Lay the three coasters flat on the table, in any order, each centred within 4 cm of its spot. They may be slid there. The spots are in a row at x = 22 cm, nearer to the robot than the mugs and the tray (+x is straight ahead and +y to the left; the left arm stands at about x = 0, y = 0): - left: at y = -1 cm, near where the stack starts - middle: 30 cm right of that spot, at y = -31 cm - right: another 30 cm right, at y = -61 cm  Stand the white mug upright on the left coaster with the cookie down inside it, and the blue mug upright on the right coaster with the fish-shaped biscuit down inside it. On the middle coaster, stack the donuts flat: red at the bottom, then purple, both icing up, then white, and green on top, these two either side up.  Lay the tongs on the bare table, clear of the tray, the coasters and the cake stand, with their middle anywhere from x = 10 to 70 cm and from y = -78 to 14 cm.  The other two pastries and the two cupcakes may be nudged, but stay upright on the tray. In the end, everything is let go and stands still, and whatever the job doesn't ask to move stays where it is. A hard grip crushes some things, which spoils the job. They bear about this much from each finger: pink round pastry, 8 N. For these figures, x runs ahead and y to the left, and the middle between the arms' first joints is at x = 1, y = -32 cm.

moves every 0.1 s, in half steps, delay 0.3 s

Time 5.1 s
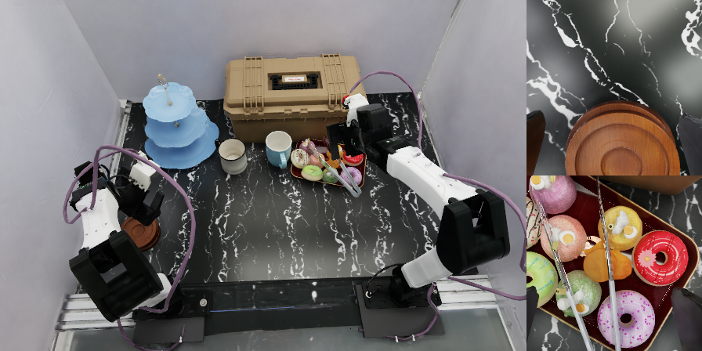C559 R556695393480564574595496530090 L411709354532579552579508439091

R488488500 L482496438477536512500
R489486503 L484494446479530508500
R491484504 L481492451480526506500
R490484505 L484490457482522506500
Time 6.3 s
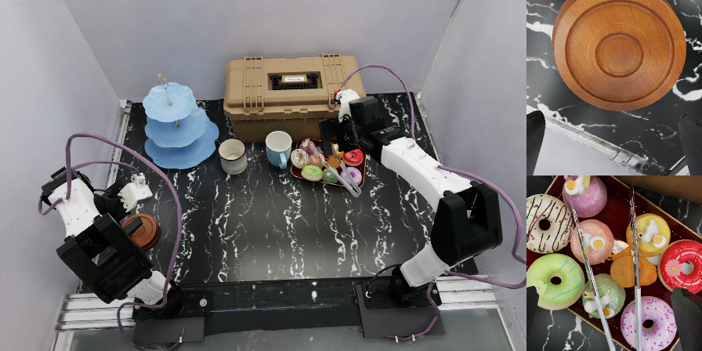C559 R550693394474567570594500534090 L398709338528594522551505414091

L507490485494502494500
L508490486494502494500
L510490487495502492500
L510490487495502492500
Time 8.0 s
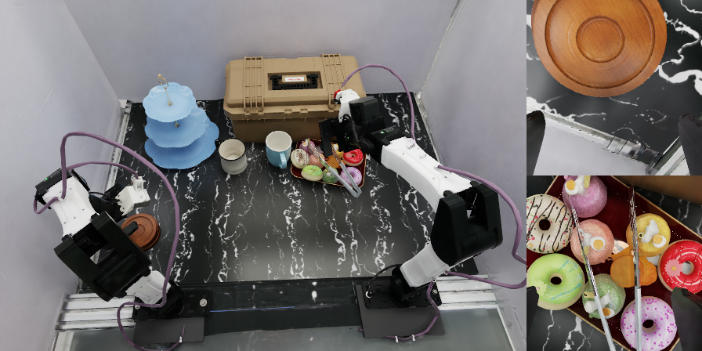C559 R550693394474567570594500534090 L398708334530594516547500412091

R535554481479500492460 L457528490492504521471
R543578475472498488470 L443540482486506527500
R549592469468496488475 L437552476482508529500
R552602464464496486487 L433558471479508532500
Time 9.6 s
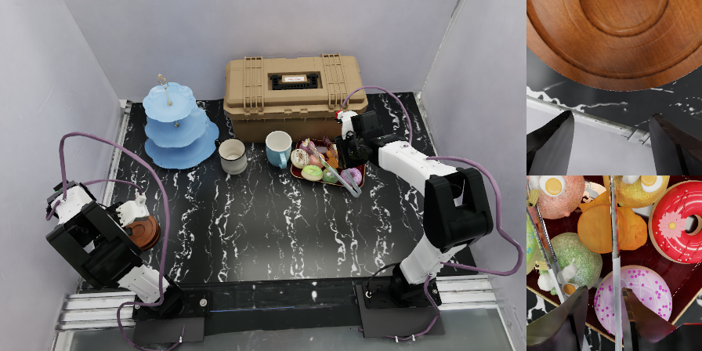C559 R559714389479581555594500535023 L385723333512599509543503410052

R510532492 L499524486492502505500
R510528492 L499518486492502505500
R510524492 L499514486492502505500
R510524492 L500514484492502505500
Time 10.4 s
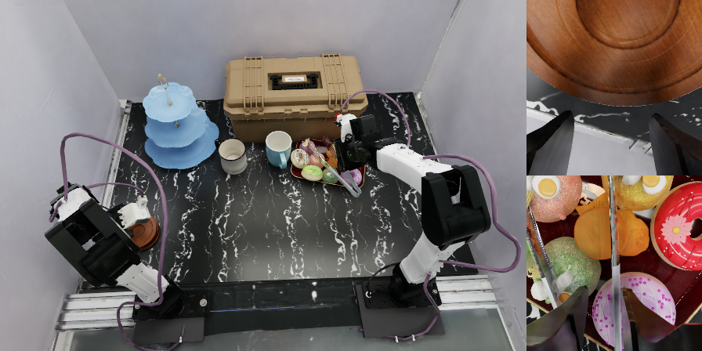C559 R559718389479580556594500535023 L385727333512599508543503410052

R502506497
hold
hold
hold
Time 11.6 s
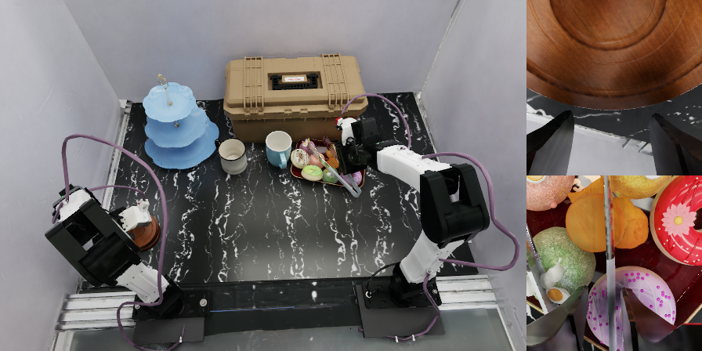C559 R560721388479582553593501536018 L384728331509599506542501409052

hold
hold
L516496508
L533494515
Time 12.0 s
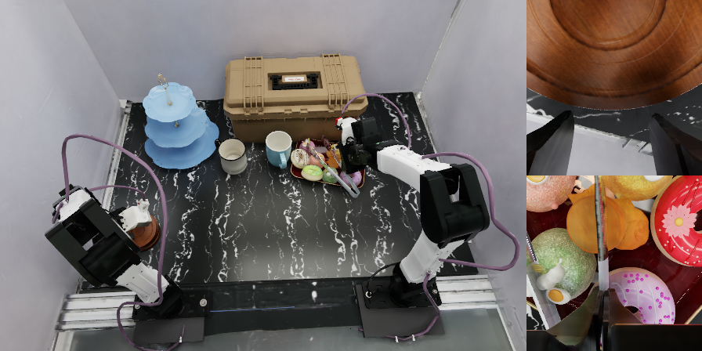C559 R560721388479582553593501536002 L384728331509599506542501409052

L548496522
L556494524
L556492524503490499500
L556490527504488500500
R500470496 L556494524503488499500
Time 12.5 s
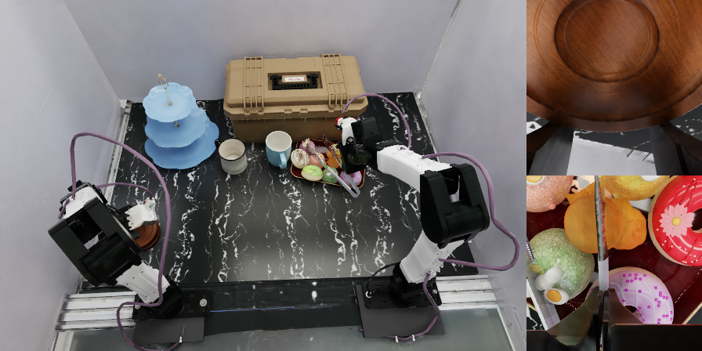C559 R560721388479582554593500536002 L389729334510599504538500408052

R501440491 L553494525504488500500
R501428491 L539494521505488499500
R500404488 L542496523505488499500
R497388489505498503498 L547496526505488499500
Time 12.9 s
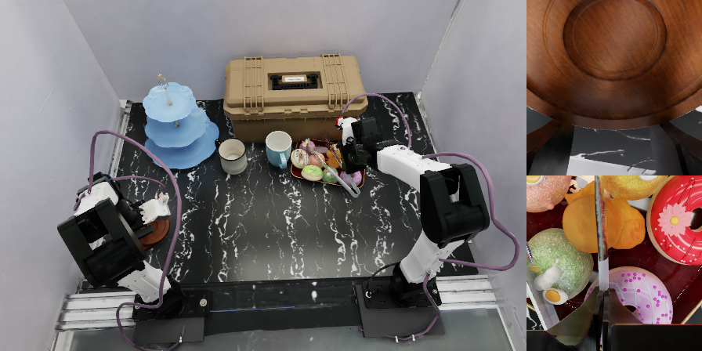C559 R560720388480582553594500535002 L398728337510599503538499407052

R496406491507498504498 L538496523507490500500
R496432491504498505498 L544496524507490500500
R496464488 L543494526507488500500
R497478489 L535494523507488500500
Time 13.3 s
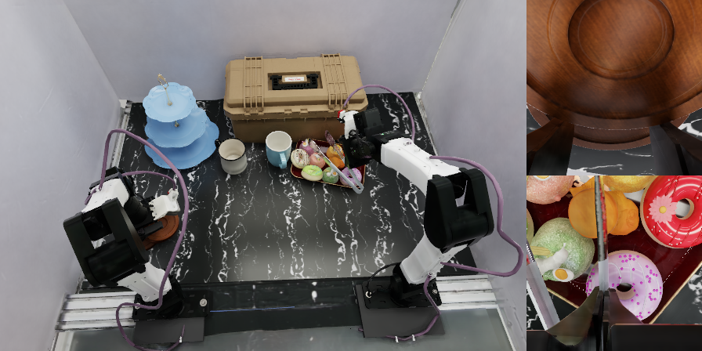C559 R561711387481583552594500535002 L404728340510599503538498407052

R493476496504498505498 L537494524507490500500
R493472500507498504498 L530494523507488500500
R493472503507498504498 L532494524507488500500
R493474503507498504498 L528494524507490500500
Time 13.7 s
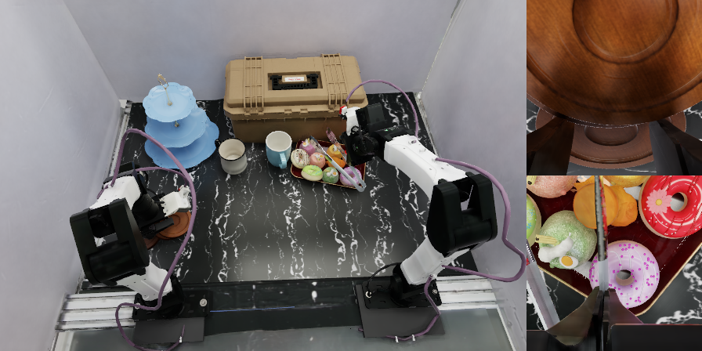C559 R561708386481584551594500535002 L411729343510599502538498407052

R495482504505498503498 L522494522507490500500
R495492501 L515494521505490499500
R496502500 L517494522507492497500
R497502501 L519494523507494497500
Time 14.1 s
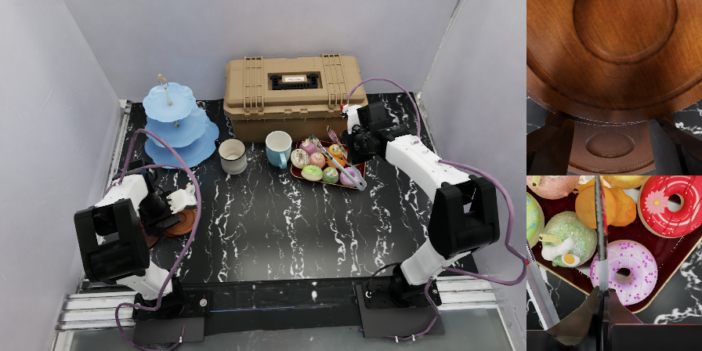C559 R561705386481582553594499535002 L415729344510599503539499408052

R497504501 L519494526508494498500
L519494526508492498500
L513494524507492500500
L507494523505492499500
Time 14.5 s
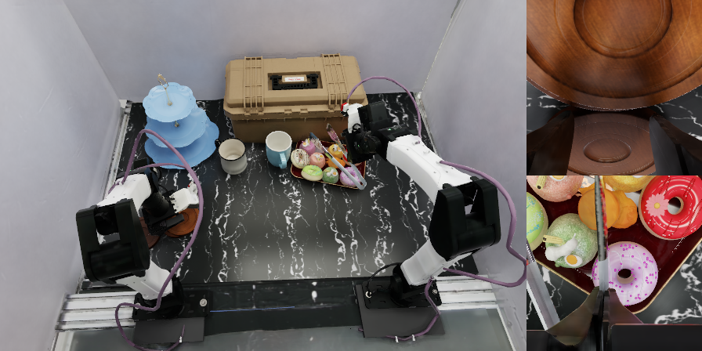C559 R561704386480582554594500535002 L417729344510599503540499408052

L502494520505492499500
L500494519505494499500
L499494521507494500500
L501492522507494500500
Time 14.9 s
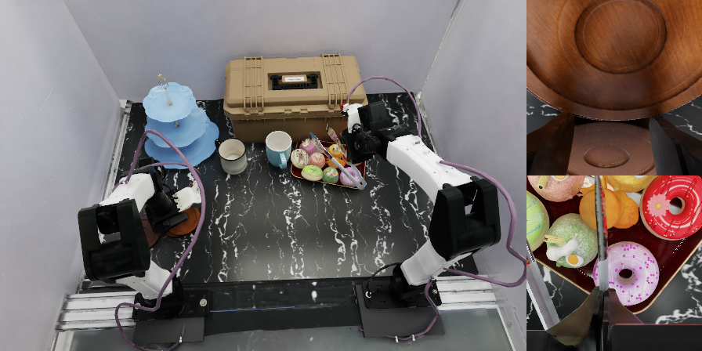C559 R561704386480582554594500535002 L419729345510599503540499408052

L499492521507494500500
L500494519505496499500
L502496513
L501500505
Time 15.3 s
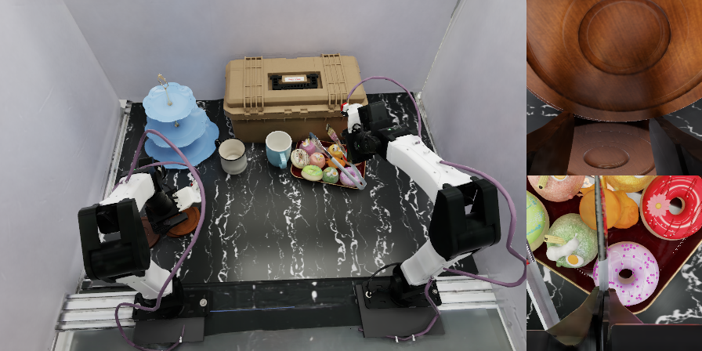C559 R561704386480582554594500535002 L419729346510599504542499409052

hold
hold
hold
R530502504500508500498 L490502494500502500537
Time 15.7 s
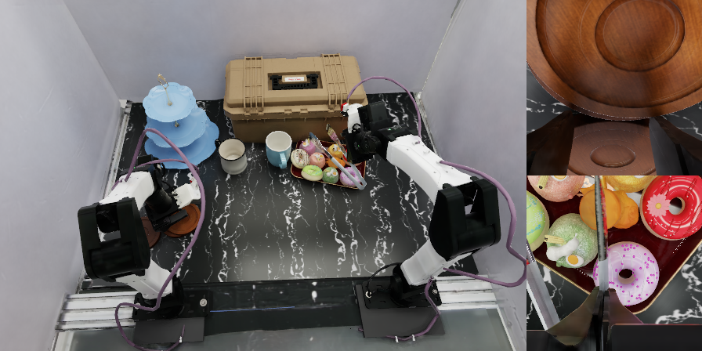C559 R561704386480582554594500535002 L419728347510599505543500410052

R560502506500516500498 L477502488500502500537
R570504505500518500498 L473502486500502500527
R587504503498524499498 L473510483
R589504500498524499498 L480516486
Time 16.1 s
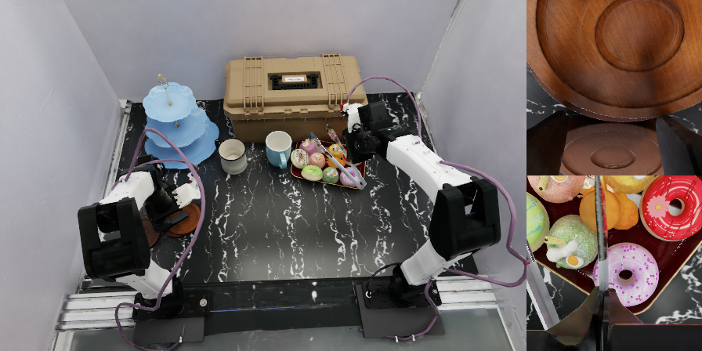C559 R561704386480582554594500535002 L419728347511599506543500410073

R595504497498524499498 L486524485499506502500
R579506494498520499498 L490526482497506501500
R577504493498518499498 L493522477496504500500
R580502495498520499498 L495516478496504500500
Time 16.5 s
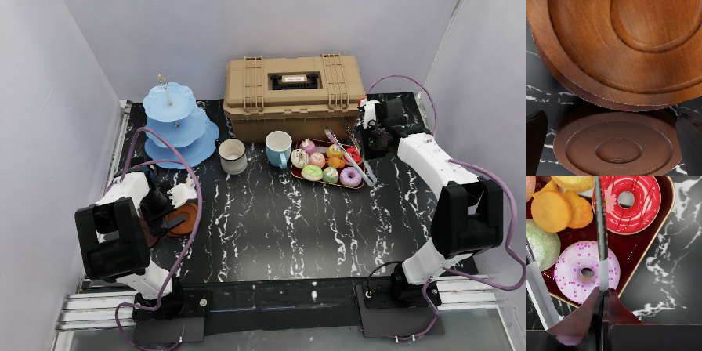C559 R573704389486581557597501523002 L416728348511599508544502410088

R594502499499524497498 L496512479496504500500
R581502497499520497498 L499512478493504500500
R577504500499518497498 L510512480493504500500
R578508503498518499498 L520512479493504500500
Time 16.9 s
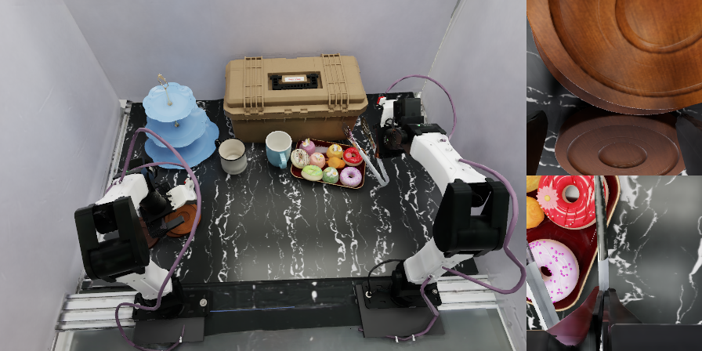C559 R585704389492582557599501512002 L415730348510599508544503410088

R592510506498522499498 L529512480493504500500
R579510508498518499498 L527512479493502500500
R567528510501516498498 L529512480495504501500
R553548509501512498498 L529512483495504501500
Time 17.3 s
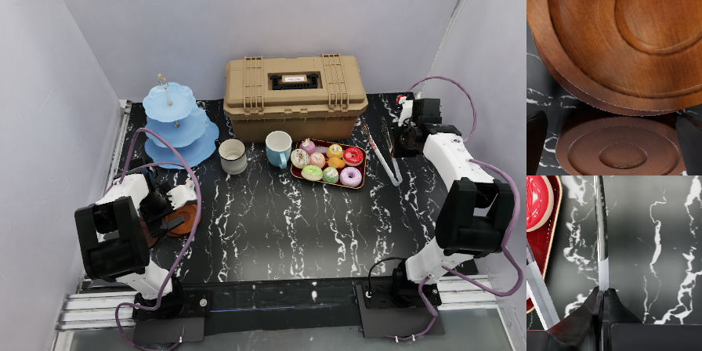C559 R597705389499582558600501501002 L416730348511599508543503410088

R553566509501512498498 L533512485495508501500
R539594500498508499498 L533510492497518501500
R529610494496506500498 L530510497496526502500
R513592494 L525510497496528502500
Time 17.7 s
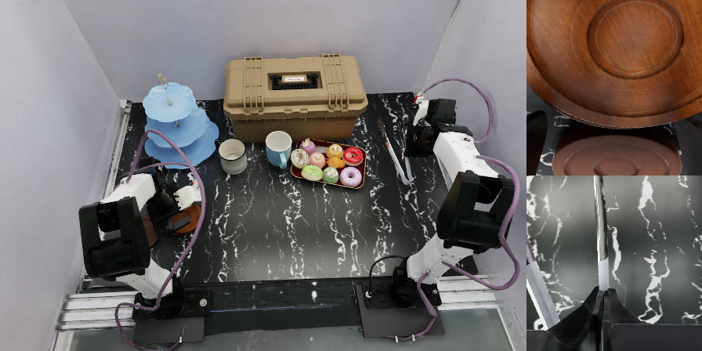C559 R607707391504581559600501492002 L421730348511599507540502408088

R507572500 L531510502496538502500
R508556502 L537510508496546502500
R508538502 L555508514496554502500
R508530495 L567504517497558501500
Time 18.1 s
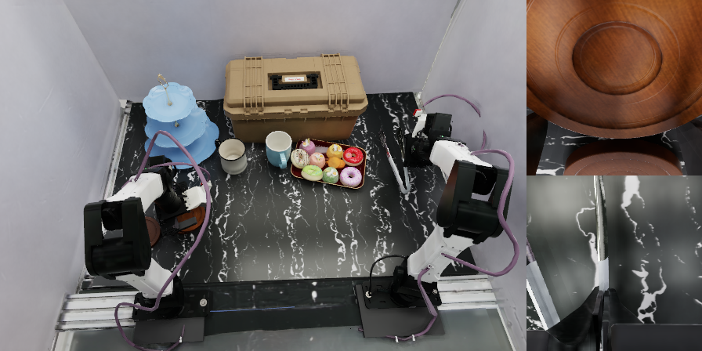C559 R611722390506583556599501488002 L425730350511599506531503405088

R505520491 L580502515497554501500
R504516489 L585502509497550501500
R502518485 L566502503497538501500
R502520485 L568502496497532501500
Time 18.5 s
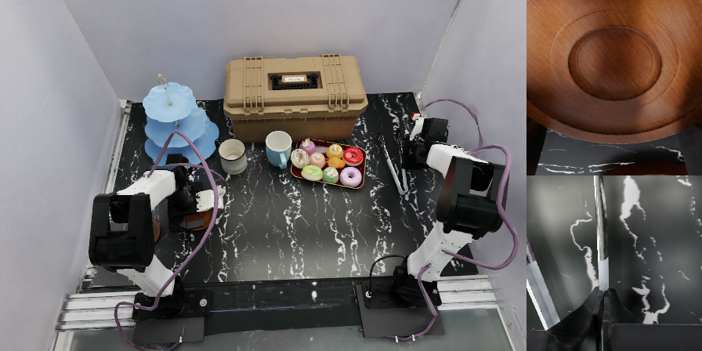C559 R611725392506581558599501488002 L434731353512599503507503400088

R500518484 L569502495496528502500
R502514489 L563500496496524502500
R504508493 L572502492496522502500
R504504498 L571502487496518502500
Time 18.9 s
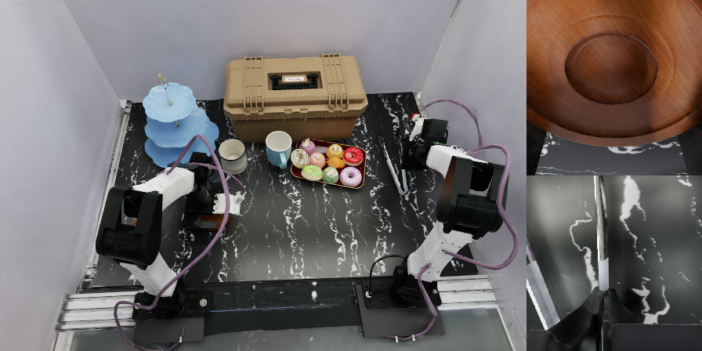C559 R611726392506581558599500489002 L447732355513599501487503401089

L558502488496512502500
L567502486496512502500
L569502486496510502500
L560502485496508502500
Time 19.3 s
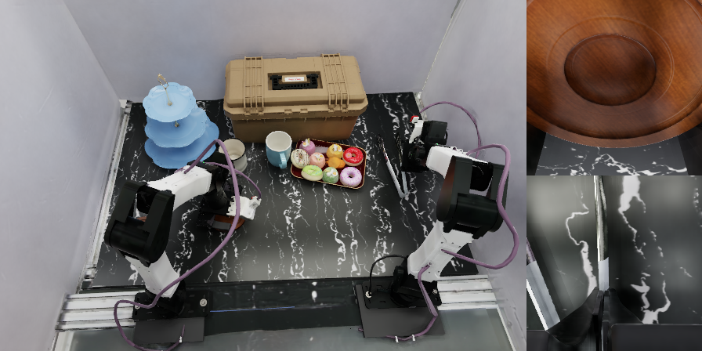C559 R611727391506582557599500489002 L459732355513599500474503404089

L566502484496508502500
L569500483496508502500
L552500487496506502500
L554502484496506502500
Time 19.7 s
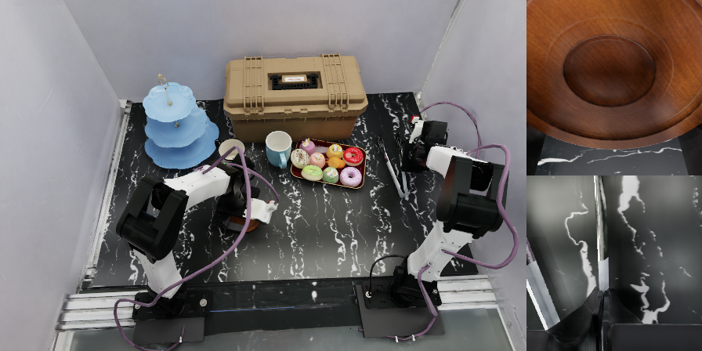C559 R611727391506582557599500489002 L471732354513599499466503406089

L554502481496504502500
L566500479495506504500
L573500479497506505500
L549500481497504505500
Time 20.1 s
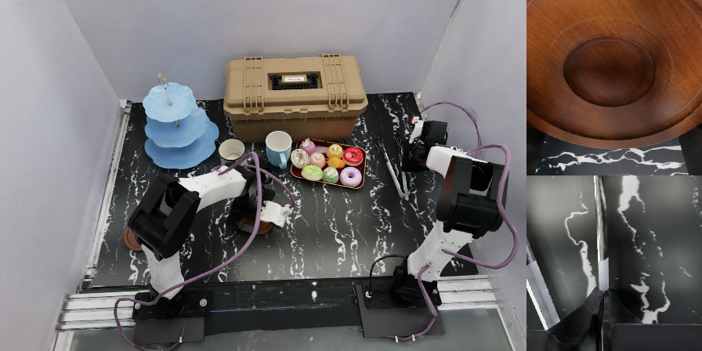C559 R611727391506582557599500489002 L482732353513599498461503408089

L538500483497502505500
L528498484497502505500
L522498490
L502494497
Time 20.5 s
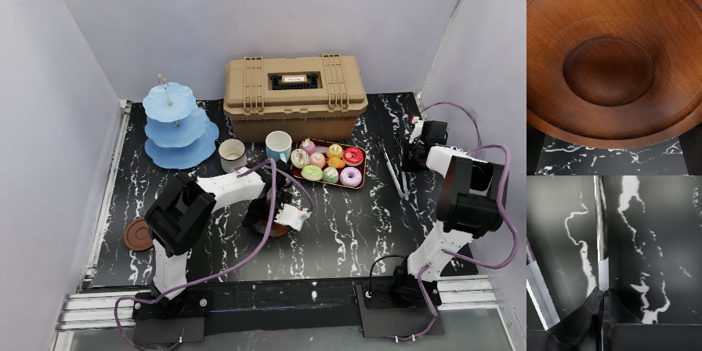C559 R611727391506582557599500489002 L494732350514599497457503410089

L483490501
L469486505497502505500
L469486505
L472484509500506504462
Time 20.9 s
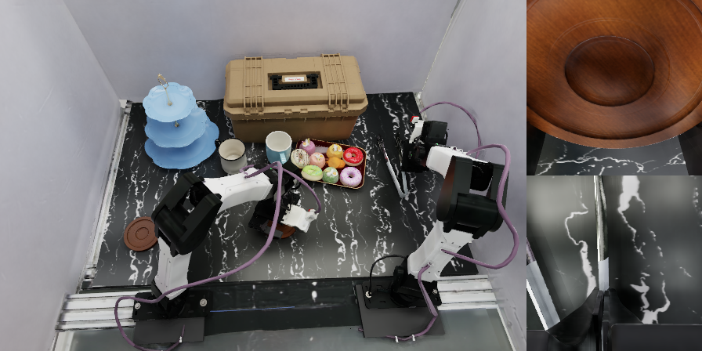C559 R611727391506582557599500489002 L498731350514599497456503410089

L475482511501510503462
L476480513502512501473
L477478514502514501500
L477478514502514501500
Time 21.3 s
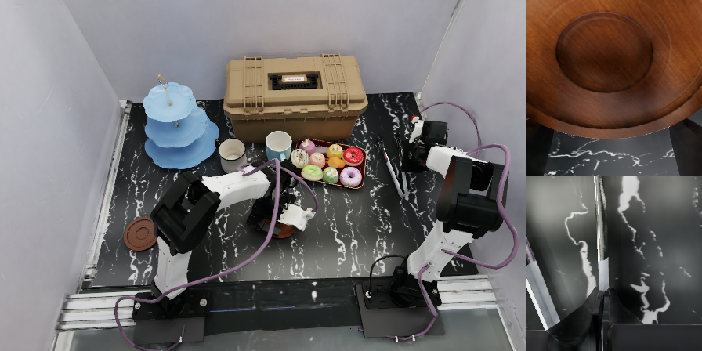C559 R611727391506582557599500489002 L495731350512599495456501410066

L482478510502512501500
L487478506502510501500
L488480504502508501500
L489480503503506499500
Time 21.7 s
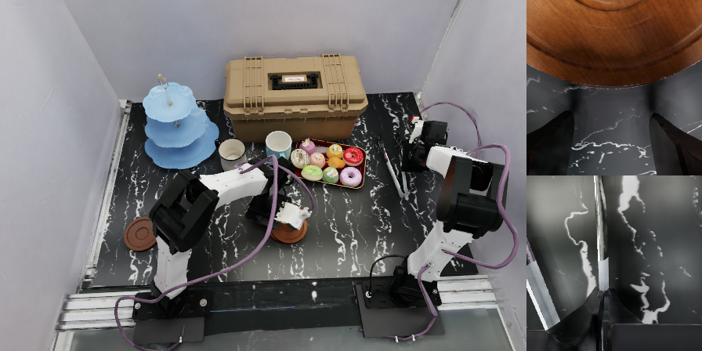C559 R611727391506582557599500489002 L493731352511599494453500412051

L489482503
L489482503
L490482501
L493486500
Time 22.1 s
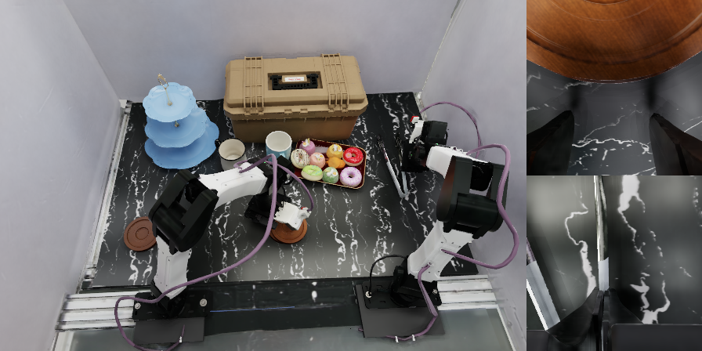C559 R611727391506582557599500489002 L493731352511599494451500413051

L494492499
L497500498
L497504498
L497506498
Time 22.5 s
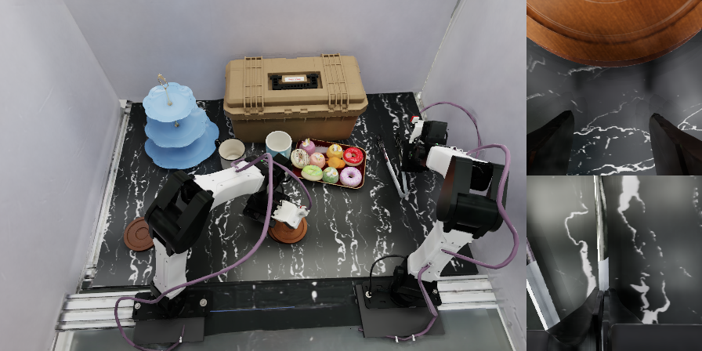C559 R611727391506582557599500489002 L492728353512599495450502414051

L498506499
L498504499
L498504499
L498504499
L498504499
L498504499
L498504499
L498504499
L498504499
L498504499
L498504499
L497504501
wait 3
R500500500500500500524
R500500500500500500524
R500500500500500500521
hold
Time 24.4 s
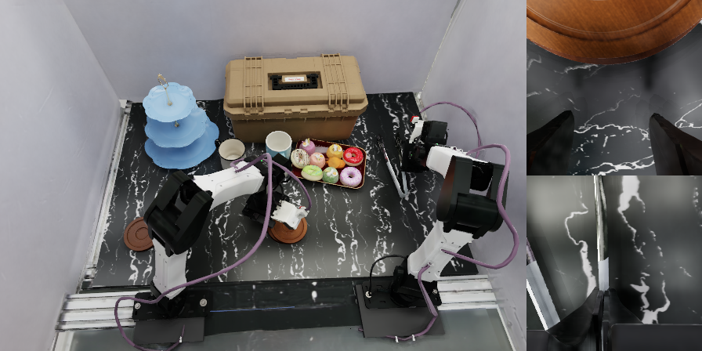C559 R611727391506582557599500489003 L492728353511599495449501414051

hold
hold
hold
R499474497 L515502490
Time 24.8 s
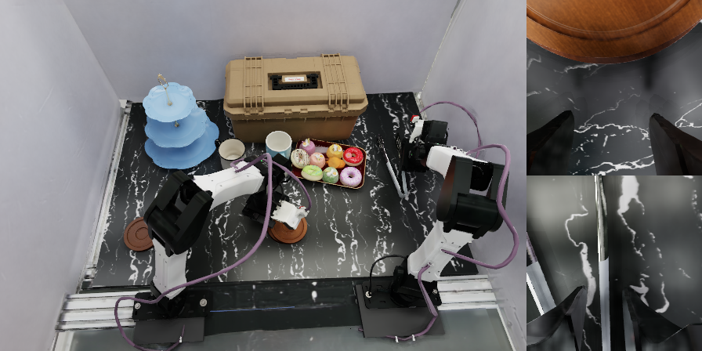C559 R611727391506582557599500489025 L492728353511599495449501414051

R499446497 L530502481
R476426504506490501540 L545502471
R453414512512482503540 L557500467
R452428506513482501539 L551496477
R432444513517472503513 L554490484
R417460518519464504508 L559486484502496497500
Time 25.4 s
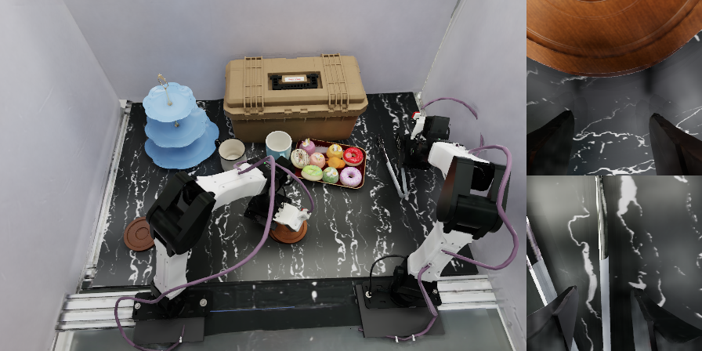C559 R611723391506582557599500489049 L494729350510599494449500414051

R426472514517468506500 L554486488503496495500
R417472518522464506500 L558488481
R414472518525462506500 L559492472
R425474516523466505500 L554492476
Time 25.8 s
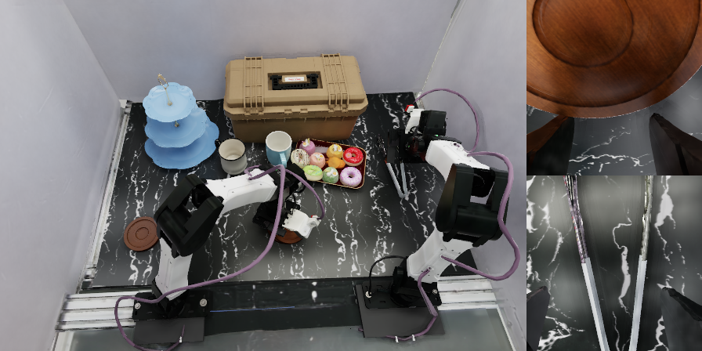C559 R603716394498579562600502500075 L500730347510599494449500414051

R418470520525462506500 L558494474
R415468521527460505500 L560494471
R427470517525466506500 L555494475
R415472517525464506500 L559496468
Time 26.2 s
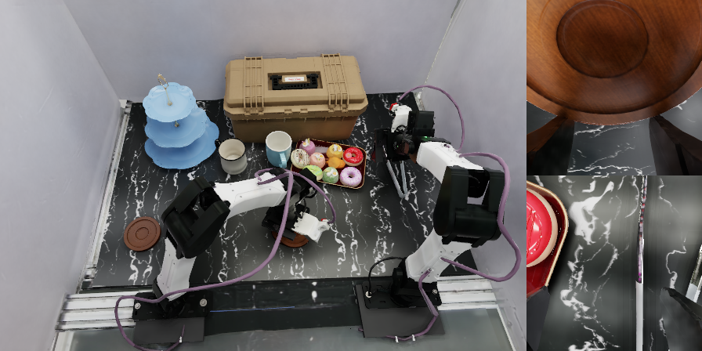C559 R592715397487574566599504515075 L506729344510599496449501414051

R418472516525464506500 L557496467496496495500
R425474516525466506500 L555496470496496495500
R438490509520470505500 L558492470496498495500
R455506505516478505500 L557490471496498495500
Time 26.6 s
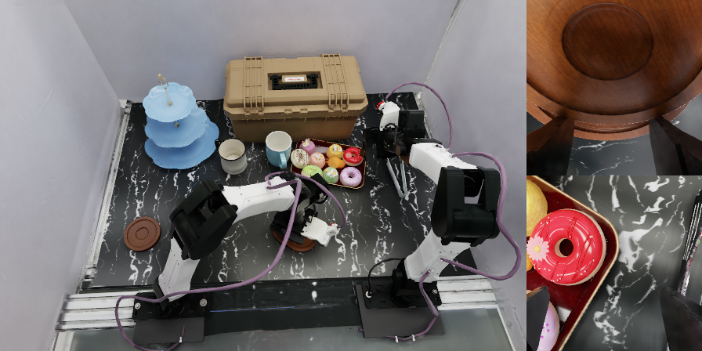C559 R582713400475568569595504530075 L512729341509600496449501414051

R464516502512482503500 L554490472496498495500
R469520500508486502500 L543490475496498495500
R476518497505488503500 L536490475
R483514494503490502500 L532490477
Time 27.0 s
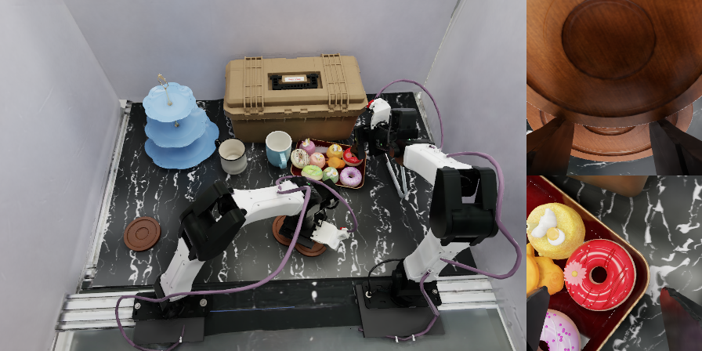C559 R575710403466561572591502541075 L518730338509599496449501414051

R486512492502492501500 L534490478
R486512492502492501500 L537490478
R487514490501494503500 L537490478
R489512491499494502500 L535492477
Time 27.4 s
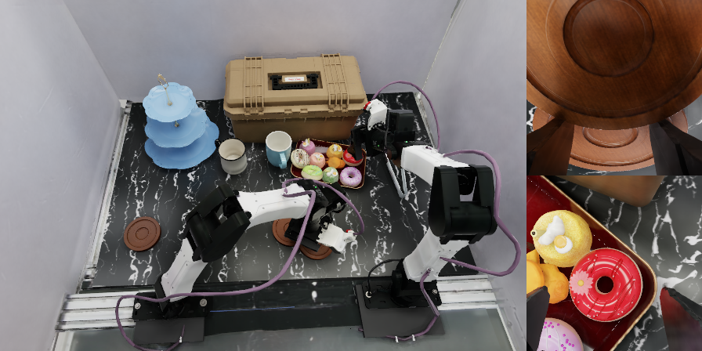C559 R573711404464559572590502544075 L521730336510599496449502414051

R491506495 L531492479
R496500500 L525494482
L521494485
L520494486
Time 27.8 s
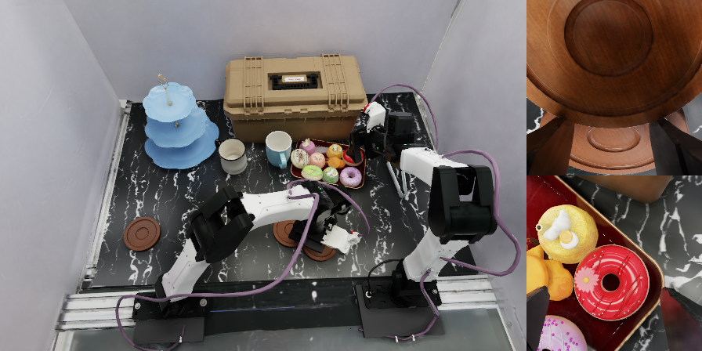C559 R572713402462559571589502546075 L524729335510599496450502414051

L520494486
L520494486
L517494487
L513496489
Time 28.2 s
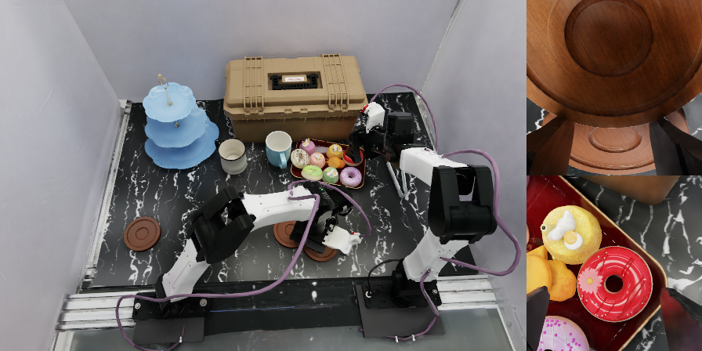C559 R571713402461559571588502547075 L524729334510599496450502414051

L506496494
hold
hold
hold
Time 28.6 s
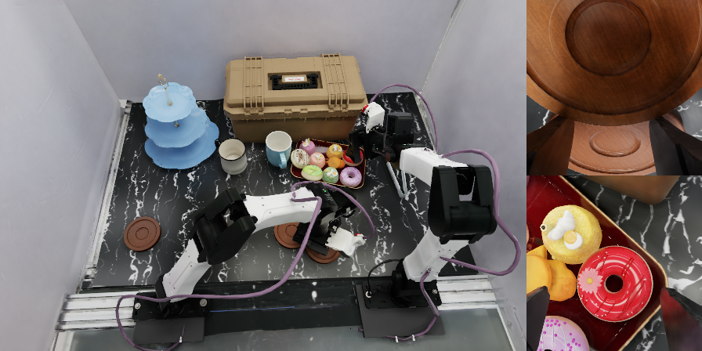C559 R571713402461559571588502547075 L526729333511599495450501414051

hold
hold
R500520504 L509498496
R500536507 L517498491
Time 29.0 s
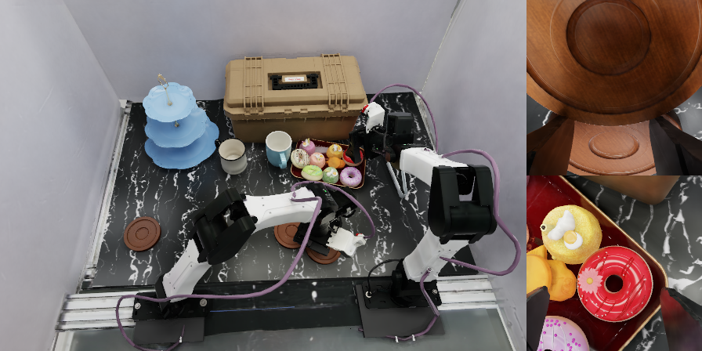C559 R571713402461559571588502547075 L527729332511599494450501414051

R502546508 L522498487
R501544505 L520502486
R502534504 L509504489
R502524504 L503504495
R501520503 L498504499
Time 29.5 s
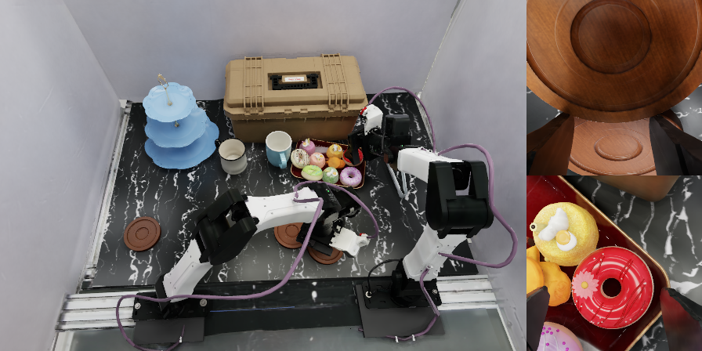C559 R571718403461560570588503547075 L529728331512599494449501414051

R502522501 L497504501
R501522498 L497504501
R501524498 L497504501
R502520497
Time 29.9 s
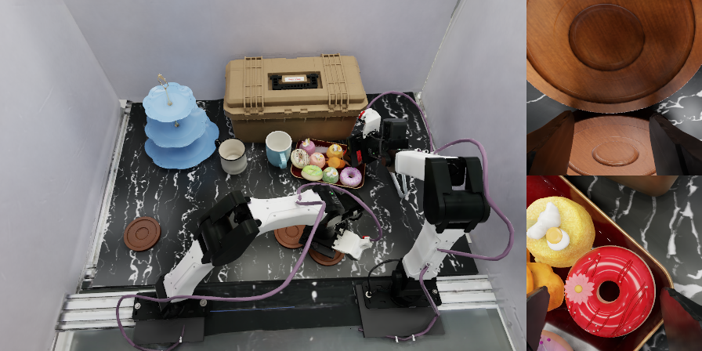C559 R571722404461559570588503547075 L531728330512599494449501414051

R501514498
R501508498
R501504498
R502504497
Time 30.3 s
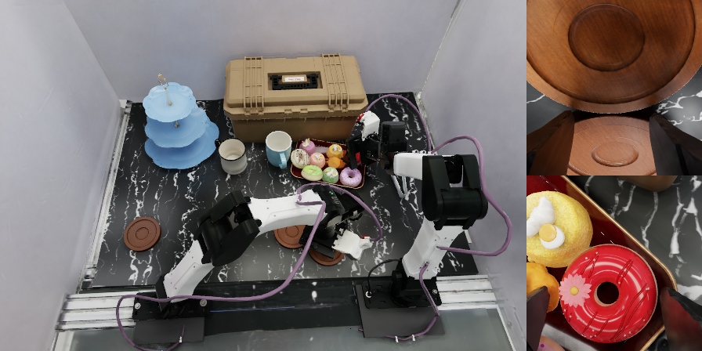C559 R571724404461559570588503547075 L531728330512599494450501414051

R502506497
R502506497
R502504497
R502504497
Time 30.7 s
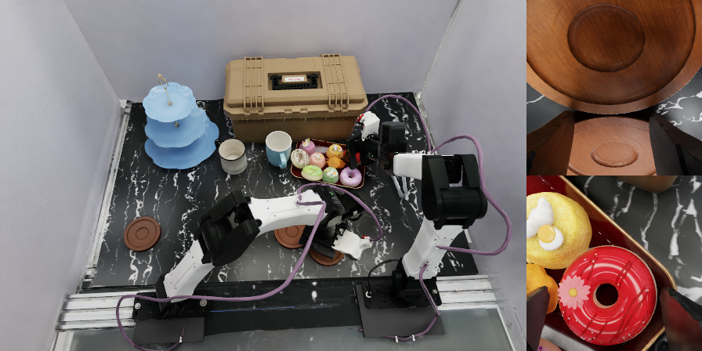C559 R571725404461559571588503547075 L531728330512599494450501414051

R502504497
R502504497
R502504497
R502504497
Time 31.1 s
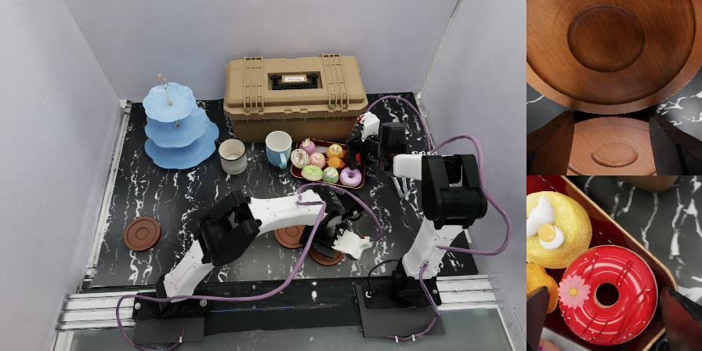C559 R571725404461558571588502547075 L531728330512599494450501414051

R502504497
R502504497
R502504497
R502504497
R502502497
R502502497
R502502497
R500502496
R499502497
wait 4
R499498502
R498496503
R498496503
R500496504
R500496504
